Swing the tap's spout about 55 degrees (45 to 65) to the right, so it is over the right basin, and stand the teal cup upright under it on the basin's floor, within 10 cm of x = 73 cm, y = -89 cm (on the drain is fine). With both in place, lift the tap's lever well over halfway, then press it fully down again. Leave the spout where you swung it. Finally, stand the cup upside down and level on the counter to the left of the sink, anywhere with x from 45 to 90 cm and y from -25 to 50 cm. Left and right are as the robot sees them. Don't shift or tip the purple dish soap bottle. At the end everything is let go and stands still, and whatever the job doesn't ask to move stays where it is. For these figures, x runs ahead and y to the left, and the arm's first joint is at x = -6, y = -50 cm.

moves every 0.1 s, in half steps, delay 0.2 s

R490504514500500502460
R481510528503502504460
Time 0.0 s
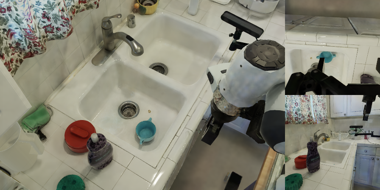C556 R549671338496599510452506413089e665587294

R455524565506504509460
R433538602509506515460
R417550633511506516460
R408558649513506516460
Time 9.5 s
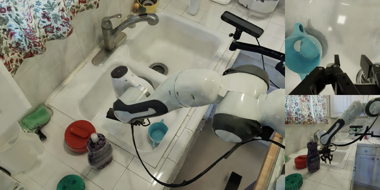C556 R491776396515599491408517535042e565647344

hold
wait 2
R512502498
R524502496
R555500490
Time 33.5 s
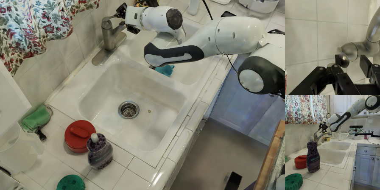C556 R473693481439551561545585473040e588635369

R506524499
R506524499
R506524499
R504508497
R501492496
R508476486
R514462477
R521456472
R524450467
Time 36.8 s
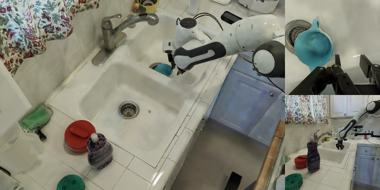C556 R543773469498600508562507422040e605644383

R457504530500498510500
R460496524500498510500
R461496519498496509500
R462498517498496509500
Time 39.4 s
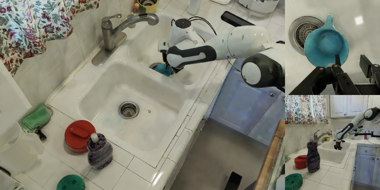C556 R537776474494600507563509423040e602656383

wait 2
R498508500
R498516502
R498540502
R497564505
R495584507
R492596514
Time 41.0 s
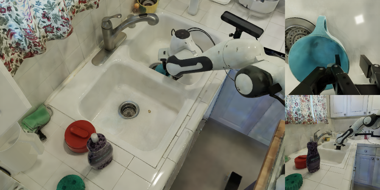C556 R537791474493600506562509422040e601670383

R496502513502500500461
R497494517502500500476
R499488514502500500492
R501492508502500500495
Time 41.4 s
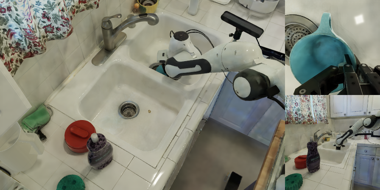C556 R536793473494600506563509423007e600673382

R501494504502500500495
R500496500500500500495
R500496500
R500496500
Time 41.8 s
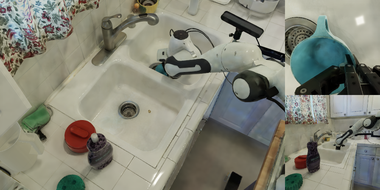C556 R536793475494600507563509423005e600674382

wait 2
R500486500
R500476500
R502452498
R502430498
R505430493
R510436488
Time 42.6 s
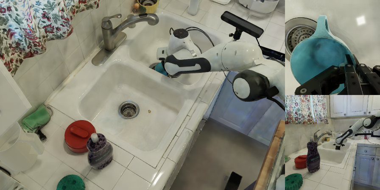C556 R536790476493599508563510423005e600673382

R515458483
R517478481
R517492481
R513498481
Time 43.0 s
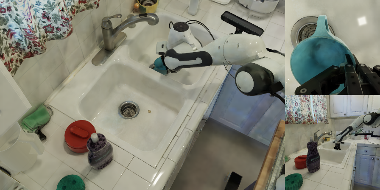C556 R535781477493599508564511424005e600665383

R512498486
R510494488
R508494490
R504494491
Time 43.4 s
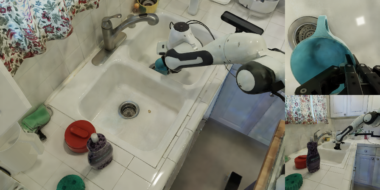C556 R536782476494600507564510423005e600664383

R501498492
R497502494
R495504497
R496504501
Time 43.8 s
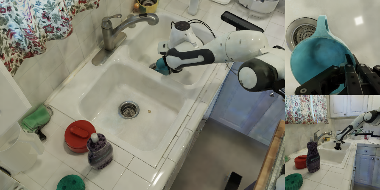C556 R537780475494600506563508423005e601661383

R496504503
R496502503
R496502503
R496502503
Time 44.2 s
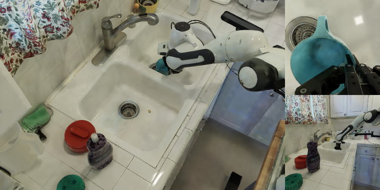C556 R537781474494600506563509423005e601661383

R499502504
R499502504
R501502504
R499502504
R499502504
R499502504
R500484502
R502468498
R508420490502496500495
R517376481
R524338465499492496495
R534318451497490494495
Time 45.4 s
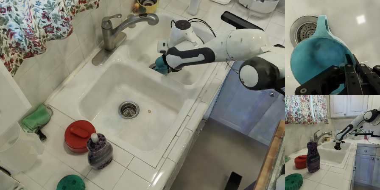C556 R535775476492599508563511423005e602655383

R536324430497488494495
R537338412495486493495
R533366392495484493495
R527386381495484493495
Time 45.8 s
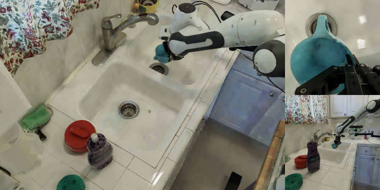C556 R535752474490599509564513425005e605638381

R518408367497482492495
R512422357497482492495
R502440347497480494495
R495452340499480496495
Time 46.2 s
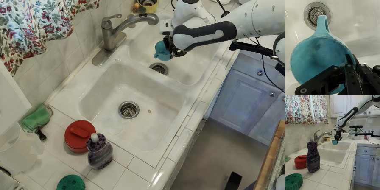C556 R533733458491599507571511430005e609618372

R489468331502480498495
R483480322502480498495
R480488317502480498495
R478490315502480498495
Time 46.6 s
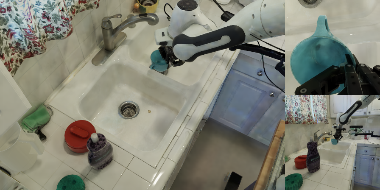C556 R527728436490599506578511439005e610606362

R479490319504482497495
R480488323504482499495
R480488327506482499495
R481486331506482499495
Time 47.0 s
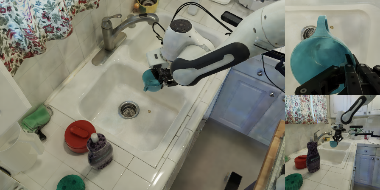C556 R518728408489599504585511448005e609599353

R479486333506482497495
R478486335506482497495
R477486340506480499495
R475488342508480499495
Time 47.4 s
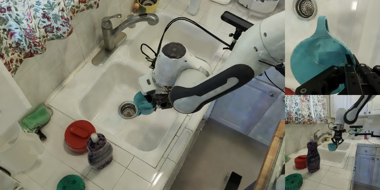C556 R510728381489599502590511458005e606595344

R476490346508480501495
R474490348510480500495
R473494352508482501495
R472498357508482501495
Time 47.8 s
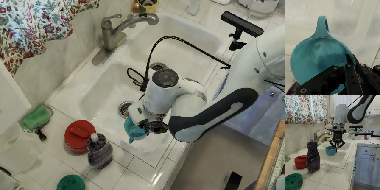C556 R504728357488599501594512467005e604594337

R476522382508486501495
R480548404508488501495
R484570438506492501495
R489586461
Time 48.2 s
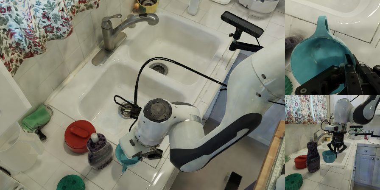C556 R498728333487599502596513477005e599594332

R492578487
R491564504
R490540512
R490520514
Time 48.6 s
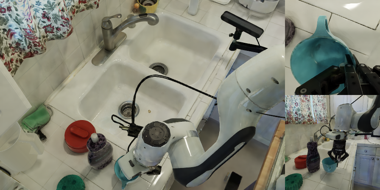C556 R497739325488599503597513480005e593598331

R492508514
R496502511
R498502511
R499504508
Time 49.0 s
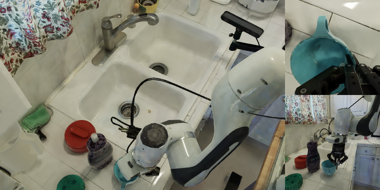C556 R496742325487599502597513480005e590600333

R499502506
hold
hold
hold
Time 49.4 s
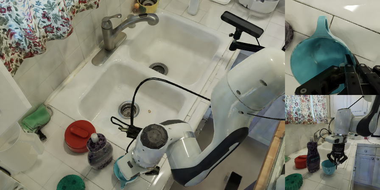C556 R496742326487599504597513480005e590600332

hold
hold
R502500500498500500537
R502500500498500500537
R502498500498500498537
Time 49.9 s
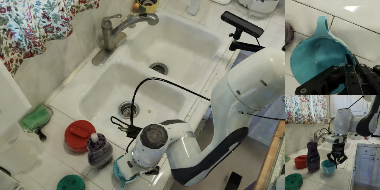C556 R496742326487599504597514480005e590600332

R502498500500500498525
R504482499498500498513
R506466501
R504442511486498499500
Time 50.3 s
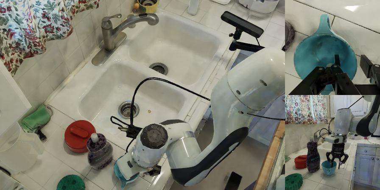C556 R495742326487599504597514480042e590600332

R506420523473496499500
R503422550451494499500
R501434571433492500500
R496452580421492502500
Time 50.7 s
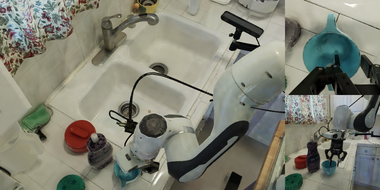C556 R494736327485599495597513479042e594600337

R483468572410492506500
R469484551402492510500
R455490533397492513500
R452498517395494517500
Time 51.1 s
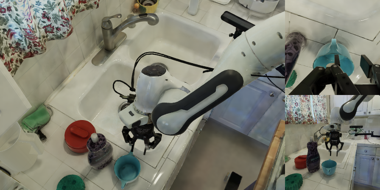C556 R497728345487590459598504478042e603606356

R451498509394496520500
R455502500395498524500
R459502497395498525500
R465504496399500527500
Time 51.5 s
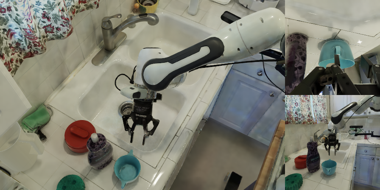C556 R495731351486562423598497480042e605630376

R467506496401502526500
R469500498419504525500
R467494498437504522500
R467480496461504517500
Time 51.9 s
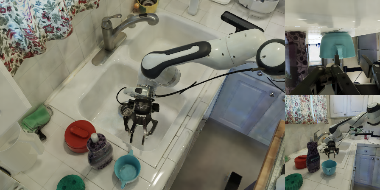C556 R494737351483522404598496482042e603657384

R469462496476502515500e475536486
R473450497486502513500
R479448498490500512500
R485454497492500512500
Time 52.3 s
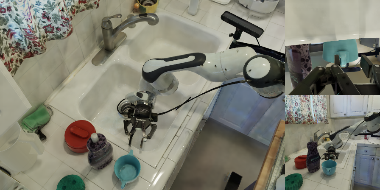C556 R492740351481509402598496480042e601671383

R491456494492500510500
R495466495493500507500
R499478496497500505500
R501490496
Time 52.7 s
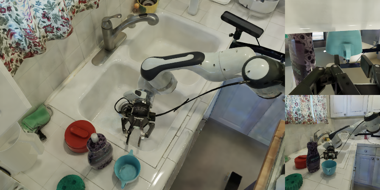C556 R490736351480505402598499480042e600671382

R503498495
R503502495
R505504495
R504504497
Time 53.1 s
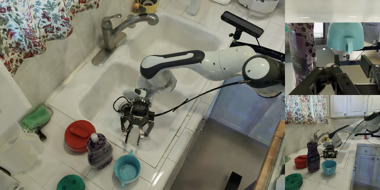C556 R490734351480504402598500480042e600670382

R504504499
hold
hold
hold
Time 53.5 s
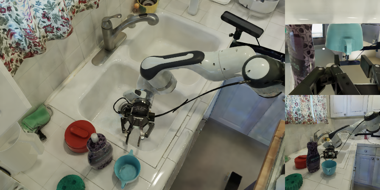C556 R490734350481504402598500480042e600670382

hold
hold
hold
hold
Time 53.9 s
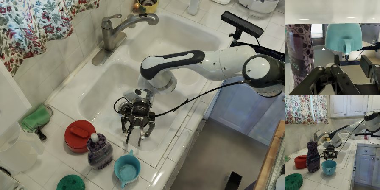C556 R490734350481504402598500480042e600669383

hold
hold
hold
hold
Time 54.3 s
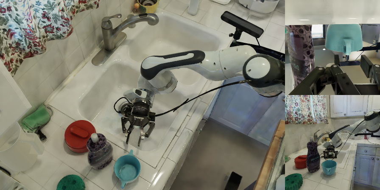C556 R490734350480504402598500480042e600670383

R498502498494500501500
R497508494488500502500
R495520485475500507500
R496534476461500509500
R490538459461502509500e458588459
R482542448467502506500e454574458
R486536460480500504500
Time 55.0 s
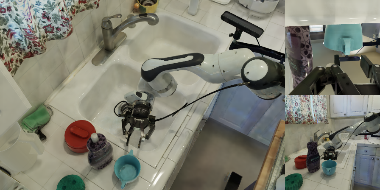C556 R490735347479492403598500479042e599674381

R489518476491496504500
R493502495496496503500
R498498509
R500500510496498503460
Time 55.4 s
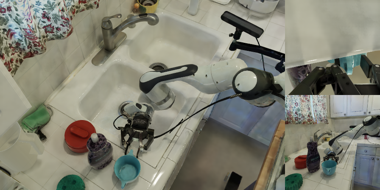C556 R489739341478484404598499478042e596679378

R501500506496498501460
R498504502496498501460
R498508498498498500474
R496508499498500498490
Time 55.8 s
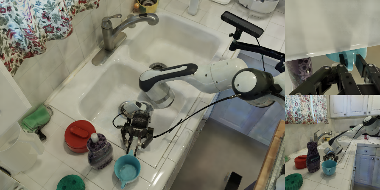C556 R489738342479484404598501479018e595680378

R496508499500500498492
R496508499500500498492
R498508498502500498492
R498508498
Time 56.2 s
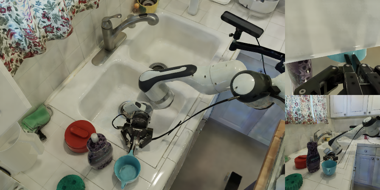C556 R489738342480482404598501480009e594681377

R498508498
R498508498
R498508498
R498486498
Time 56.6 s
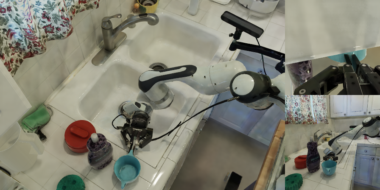C556 R489738342480482404598500480009e594681377

R498466498
R500448498
R506428497e511420524
R514430497e512422522
R516438501
R518456501
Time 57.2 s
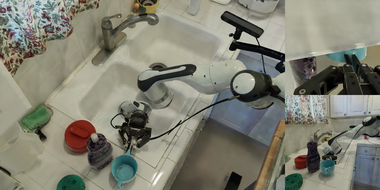C556 R486735342479482404598500478009e594679377

R518466501
R518470499
R516470499
R516472497
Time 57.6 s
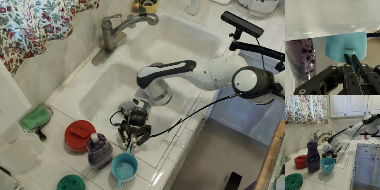C556 R487733342479484403598500479009e594676378

R515478493
R512486490
R508494486
R502500487
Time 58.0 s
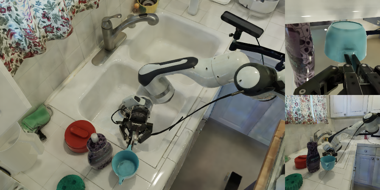C556 R488729344479483404598500479009e595672379

R497504492
R496504499
R494502503
R495502505
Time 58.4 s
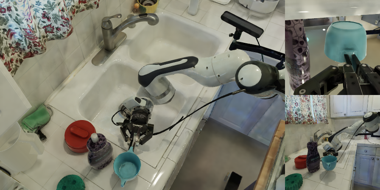C556 R489729342480483403598500480009e596671380

R495502505
R495502505
R495502505
R494502503
R496502501
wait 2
